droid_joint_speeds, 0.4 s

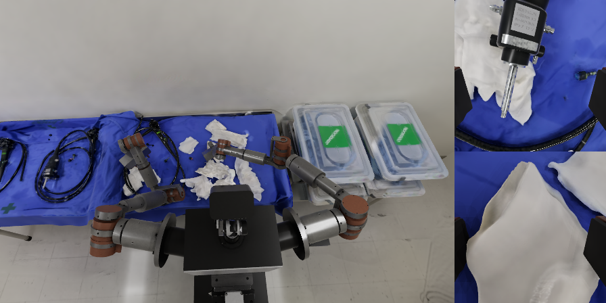R joints -23 108 5 -33 31 54 50, 577 78 32, 63 18 -76, 45 -88 17, 71. L joints -121 -106 72 -120 31 128 -21, 452 465 144, 24 3 -97, 66 -74 14, 72. Camera -174 22 1321, 49 -3 -87, -5 -100 0

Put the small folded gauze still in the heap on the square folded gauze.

[0.11, -0.10, 0.11, -0.29, 0.01, 0.25, -0.02, 0.00, 0.00, 0.00, 0.00, 0.00, 0.00, 0.00, 0.00, 0.00]
